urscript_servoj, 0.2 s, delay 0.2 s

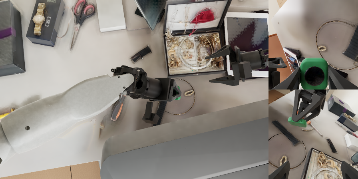R joints 24 -29 -10 106 -11 30 83, 339 -230 126, 8 96 -27, 91 4 42, 74. L joints 39 40 -83 -114 -59 -35 30, 294 -99 101, -20 -68 -70, 33 63 -70, 41. Camera 161 60 992, 19 -5 -98, -23 -97 0
servoj([0.4238, -0.5135, -0.1668, 1.8488, -0.1995, 0.5197, 1.4411]) # right
rq_move(45) # right
servoj([0.6859, 0.7021, -1.4512, -1.9901, -1.0330, -0.6180, 0.5300]) # left
rq_move(140) # left

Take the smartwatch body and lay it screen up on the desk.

servoj([0.2317, -0.5785, 0.0513, 1.6958, -0.3952, 0.6235, 1.5006]) # right
rq_move(40) # right
servoj([0.6422, 0.7560, -1.4165, -1.8996, -1.3293, -0.6047, 0.0027]) # left
rq_move(255) # left
